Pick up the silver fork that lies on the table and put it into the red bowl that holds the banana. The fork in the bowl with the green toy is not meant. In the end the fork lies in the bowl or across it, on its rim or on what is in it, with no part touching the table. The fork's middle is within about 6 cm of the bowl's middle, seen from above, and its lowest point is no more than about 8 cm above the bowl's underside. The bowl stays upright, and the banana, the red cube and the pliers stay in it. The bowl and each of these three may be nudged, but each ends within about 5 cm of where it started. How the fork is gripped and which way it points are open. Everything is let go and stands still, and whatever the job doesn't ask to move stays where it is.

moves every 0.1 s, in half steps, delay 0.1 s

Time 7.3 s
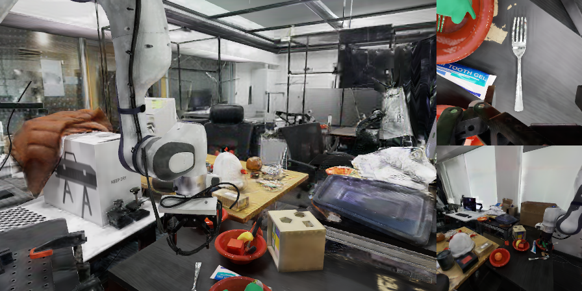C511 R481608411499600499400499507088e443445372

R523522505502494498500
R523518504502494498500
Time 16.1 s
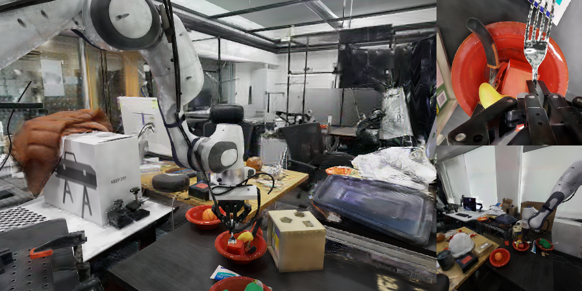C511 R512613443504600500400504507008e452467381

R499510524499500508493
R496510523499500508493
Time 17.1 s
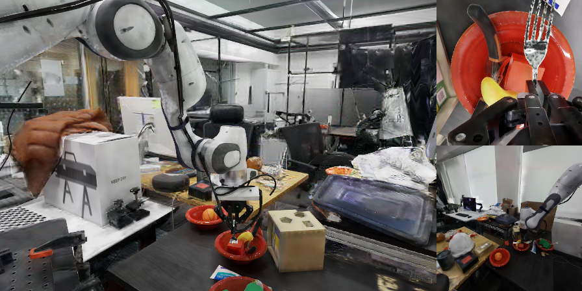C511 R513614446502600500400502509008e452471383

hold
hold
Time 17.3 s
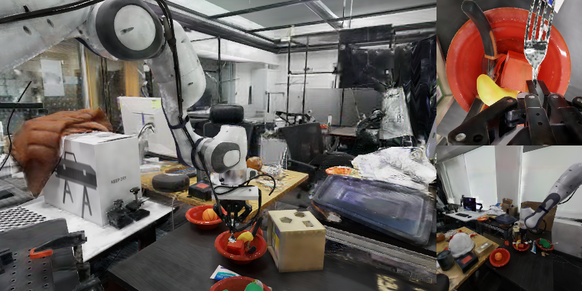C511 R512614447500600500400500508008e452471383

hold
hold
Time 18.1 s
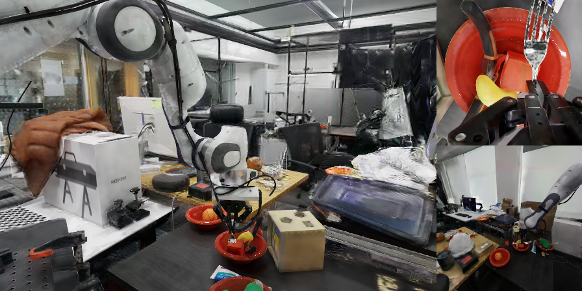C511 R512615447500600500400500508008e452472383

R500542504
R502538504
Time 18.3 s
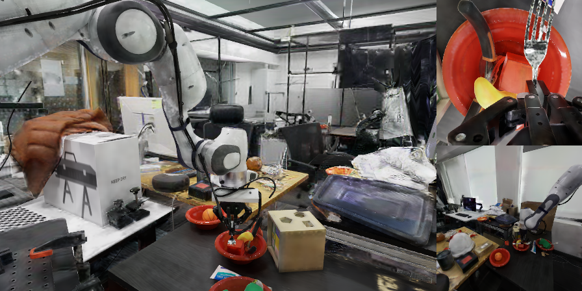C511 R511616446499600500400499508008e452472383

R503532506
R505518508
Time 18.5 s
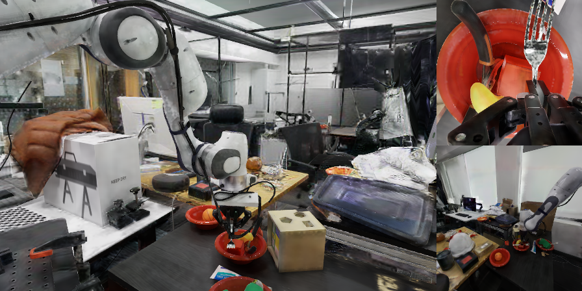C511 R511620446498600499400498508008e453475384

R507508507
R507502507502498496525
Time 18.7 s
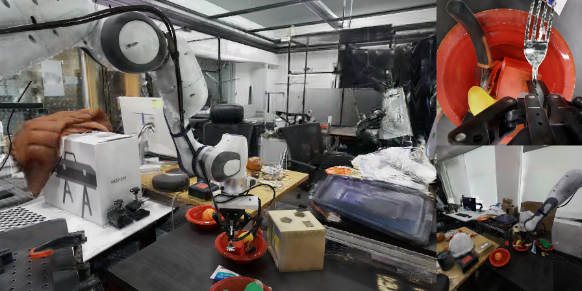C511 R511621446498600499400498508008e453476384

R507500507502498496525
R505502506502498496524
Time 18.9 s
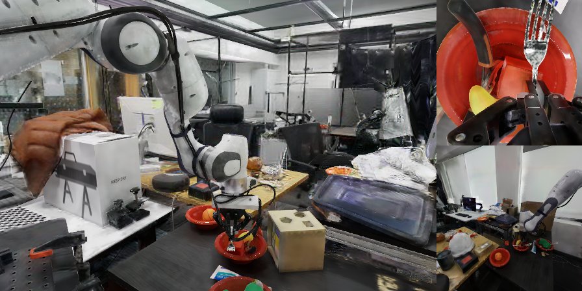C511 R511621446498600499400498508008e453477384

R502502504502500496514
R500504502
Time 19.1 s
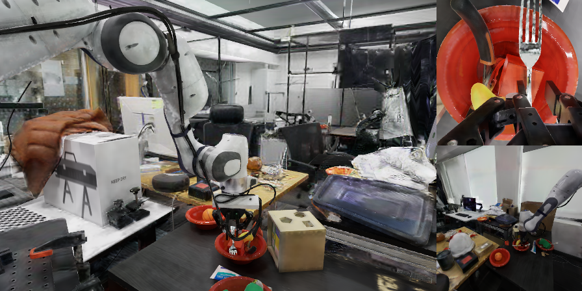C511 R511621447499600500400499508030e453477384

hold
R502502496
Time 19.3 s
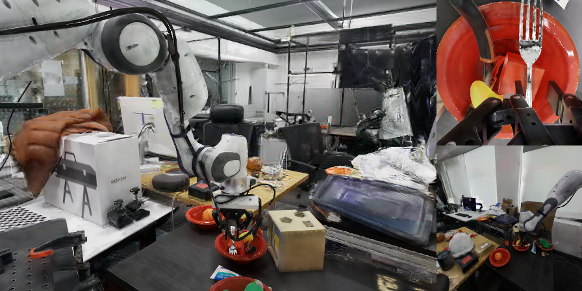C511 R511621448499600501400499508033e453477384

R501500494
R502498496
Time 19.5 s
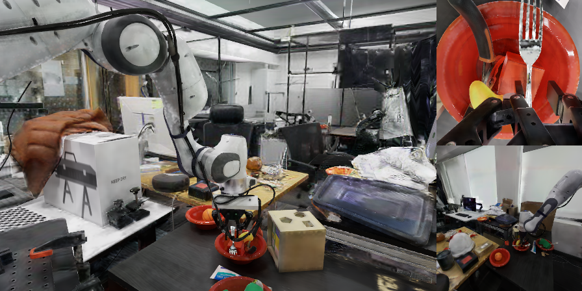C511 R511622448500600501400499508033e453477384

R500498496
hold
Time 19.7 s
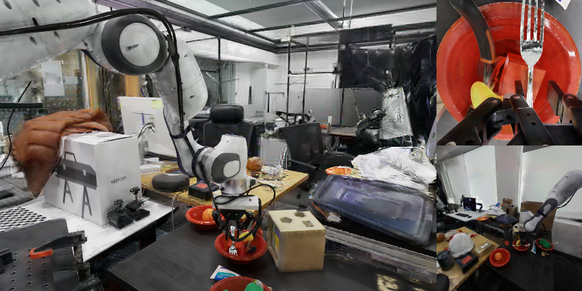C511 R512622447500600500400500508033e453477385

hold
R498488498
R498480498
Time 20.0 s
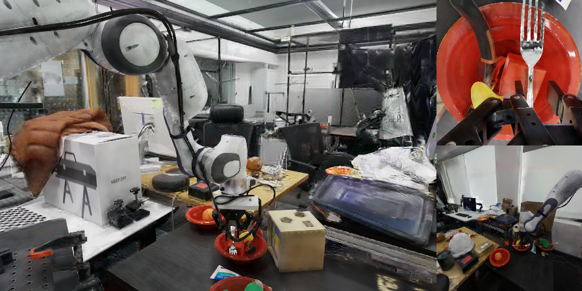C511 R512622447500600500400500508033e453477385

R498456498
R498432496
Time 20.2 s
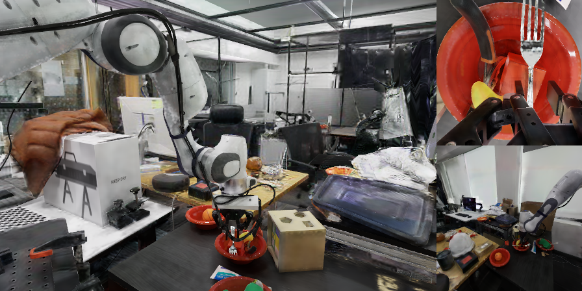C511 R512621448500600500400500508033e453477385

R495398494498500500540
R489374491496500502540
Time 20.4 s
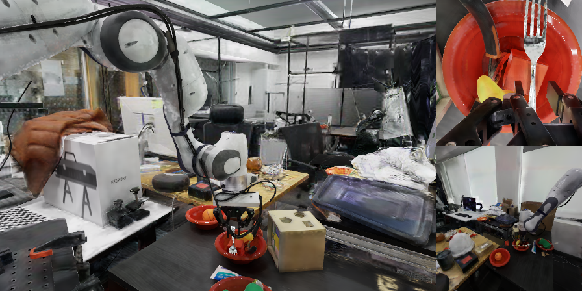C511 R513618448502600501400502508034e453475384

R482368486496500504540
R476370485497500506540
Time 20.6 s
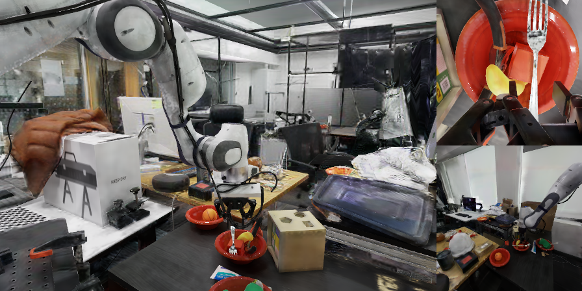C511 R515610449503600501400503508050e451470383

R472398481497500508533
R469424479497500508523
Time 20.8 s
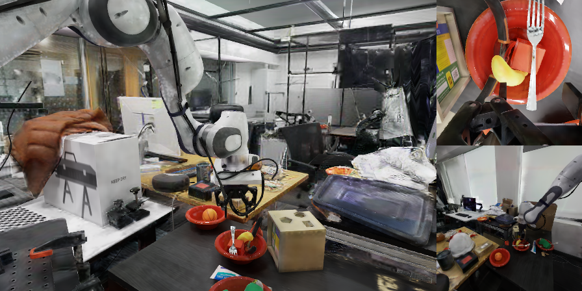C511 R515602450504600501400504507069e449464382

R471454479497502508513
R472476483499502508500
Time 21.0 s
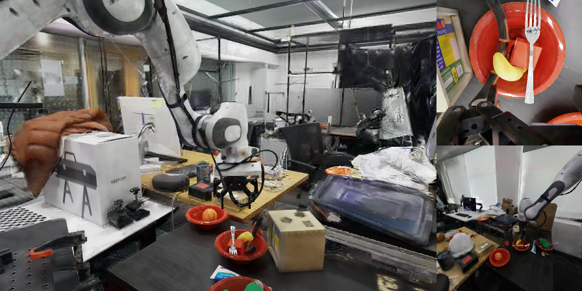C511 R515597449504600501400504507084e448460381

R474486485499502510500
R476490487499502510500
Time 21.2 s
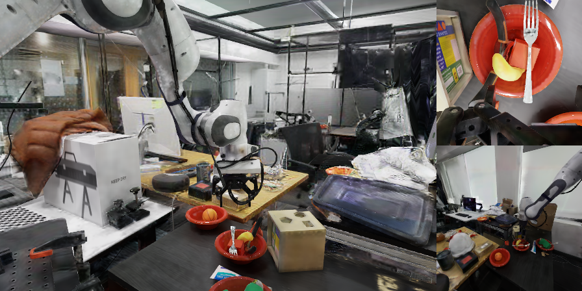C511 R514595449504600500400504507087e447459381

R481488490499502508500
R481486492499502508500
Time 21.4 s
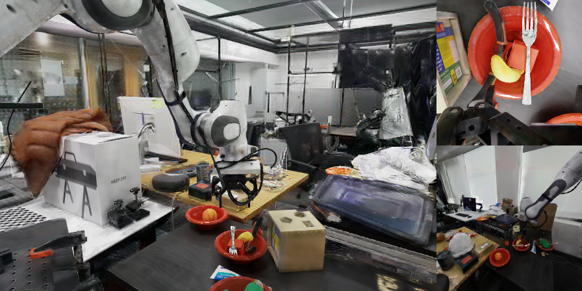C511 R514596448503600500400503507087e448459380

R483486494501502506500
R487488495
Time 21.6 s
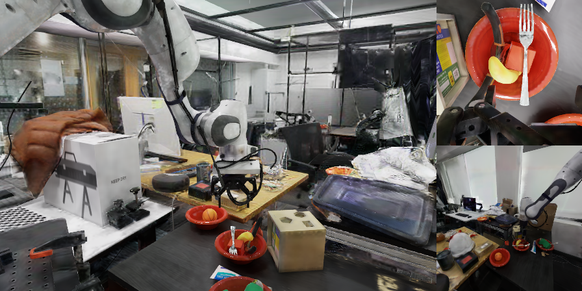C511 R513595448502600499400502508087e448458380

R491492495
R496496496
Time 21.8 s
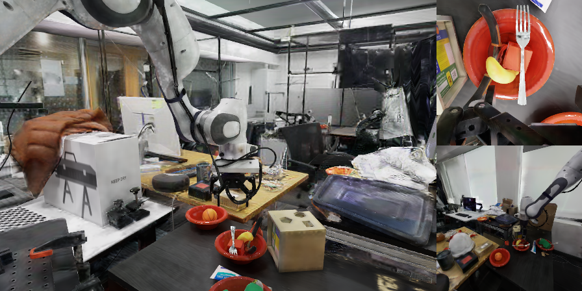C511 R512594447501600500400501508087e448457379

hold
hold
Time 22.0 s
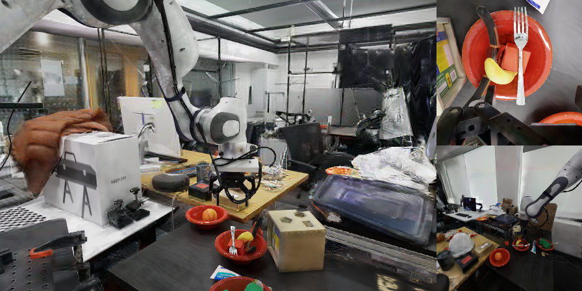C511 R512594447500600500400500509087e447456379

R502504502
R502502504
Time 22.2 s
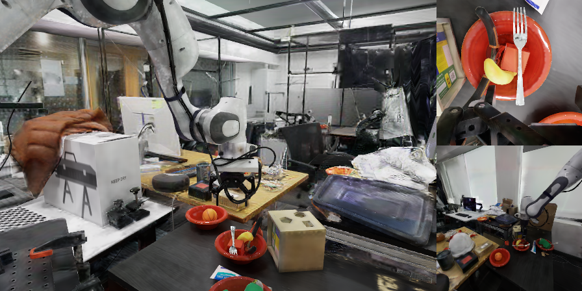C511 R511594447500600500400500509087e447456379

R502502504
R502502504
R504502504
R504502504
R504502504
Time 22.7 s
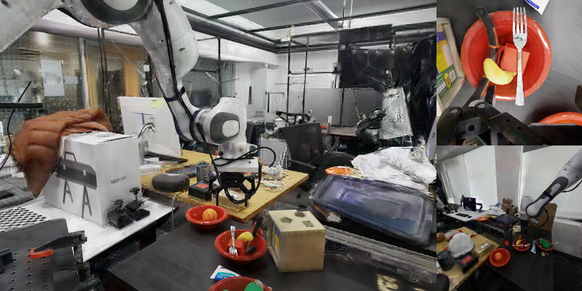C511 R511594447500600500400500508087e447456379

R504502504
R504502504
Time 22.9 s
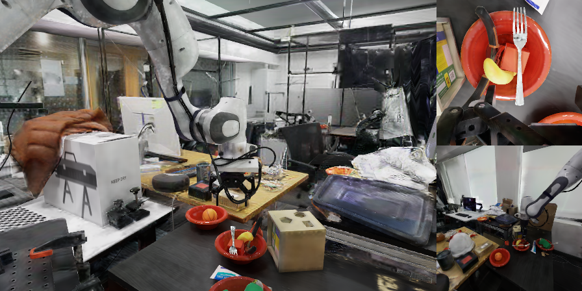C511 R511594447500600500400500508087e447456379

R504502504
R504502504
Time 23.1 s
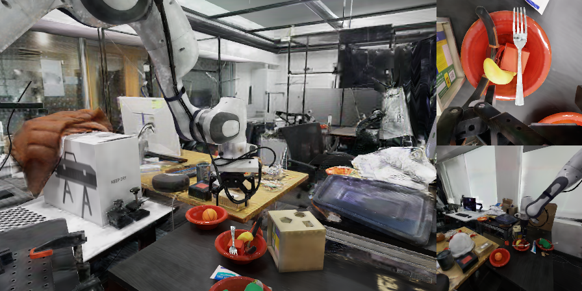C511 R511594447500600500400500508087e447456379

R504502504
R504502502
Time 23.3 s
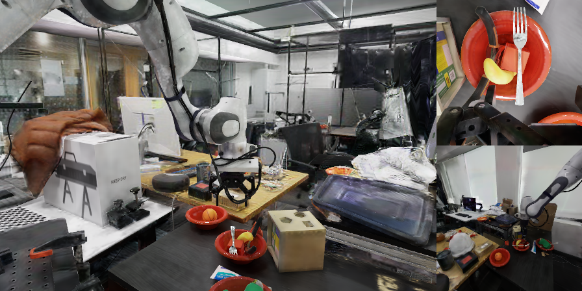C511 R511594447500600500400500508087e447456379

R502504502
R502504502
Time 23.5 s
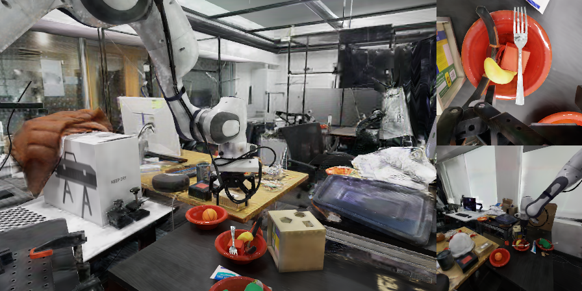C511 R511593447500600500400500508087e447456379

R502504502
R502504502
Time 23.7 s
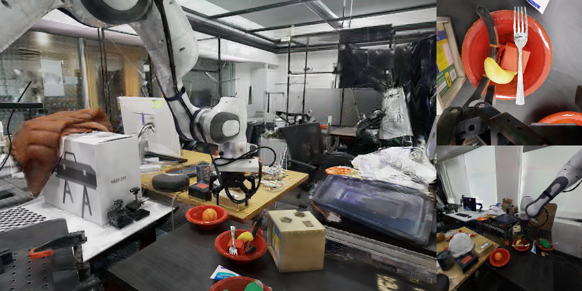C511 R511593447500600500400500508087e447456379

done
